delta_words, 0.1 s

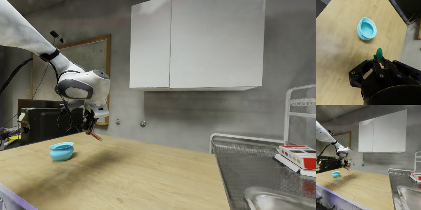R -376 165 613, -39 82 42, -3 -47 88, 19. Camera 325, 0 1 100, 100 -3 0

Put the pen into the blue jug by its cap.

R left 32 up 17 near 4 tipnear 2 cw 10 tipleft 11 close 18
